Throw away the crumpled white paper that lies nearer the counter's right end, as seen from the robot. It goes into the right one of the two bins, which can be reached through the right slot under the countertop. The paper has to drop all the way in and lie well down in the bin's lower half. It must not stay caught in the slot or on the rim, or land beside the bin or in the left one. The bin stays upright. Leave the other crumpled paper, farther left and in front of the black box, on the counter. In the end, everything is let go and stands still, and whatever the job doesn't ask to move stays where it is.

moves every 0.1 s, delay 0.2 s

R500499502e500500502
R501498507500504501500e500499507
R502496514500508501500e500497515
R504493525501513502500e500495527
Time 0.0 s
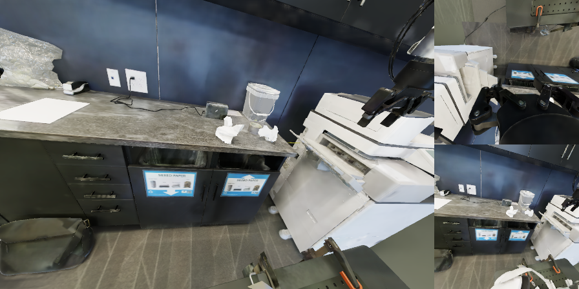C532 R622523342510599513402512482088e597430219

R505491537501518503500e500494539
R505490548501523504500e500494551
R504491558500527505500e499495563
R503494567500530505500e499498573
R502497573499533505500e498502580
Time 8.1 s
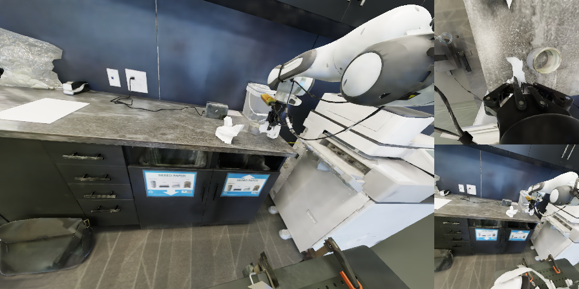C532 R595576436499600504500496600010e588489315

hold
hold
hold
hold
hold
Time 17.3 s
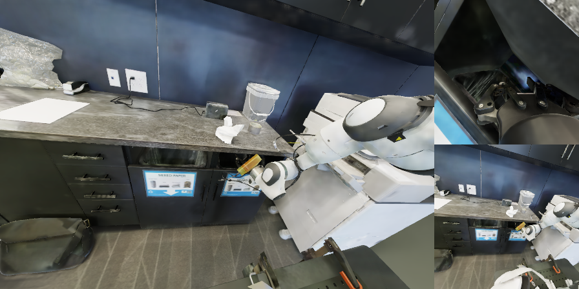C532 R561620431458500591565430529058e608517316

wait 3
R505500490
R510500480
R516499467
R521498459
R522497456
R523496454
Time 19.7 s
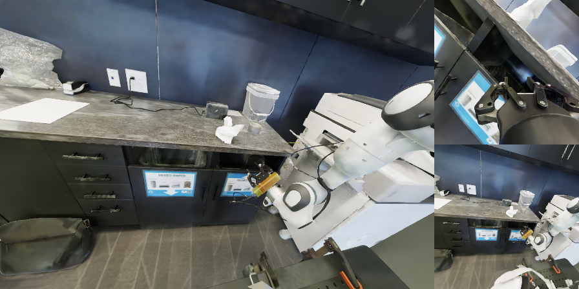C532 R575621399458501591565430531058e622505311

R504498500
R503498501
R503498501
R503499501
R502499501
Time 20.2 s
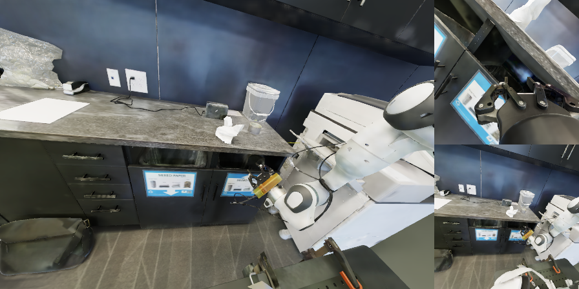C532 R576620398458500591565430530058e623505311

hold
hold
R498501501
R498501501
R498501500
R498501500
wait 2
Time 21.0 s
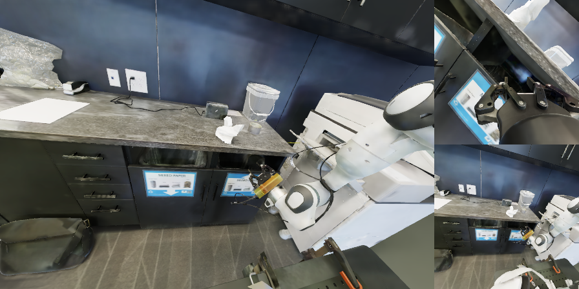C532 R576620398458500591565429529058e623505311

hold
hold
hold
hold
hold
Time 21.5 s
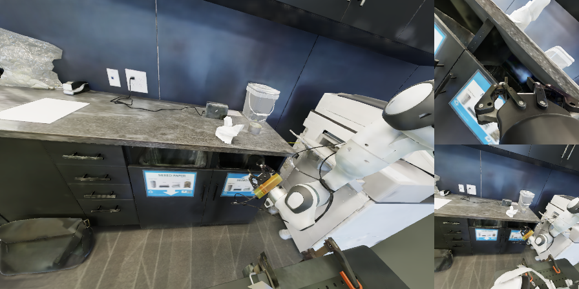C532 R576620398458500591564429530058e622505311

hold
hold
hold
hold
hold
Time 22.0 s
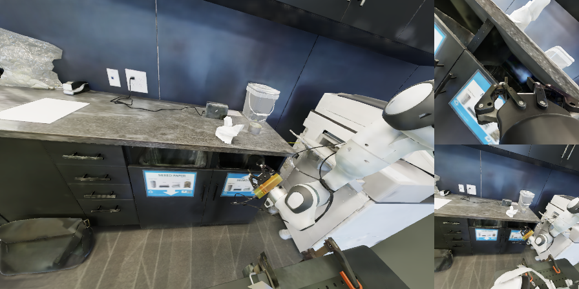C532 R576620398458500591564429530058e622505311

hold
hold
hold
hold
hold
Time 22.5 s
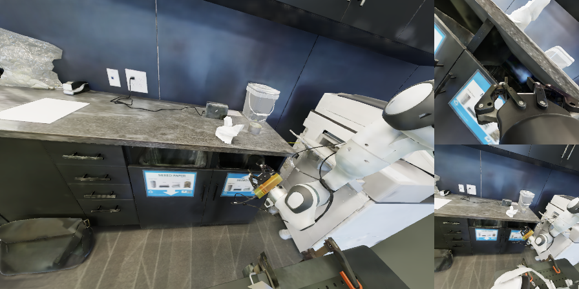C532 R576620398458500591564429529058e622505311

done
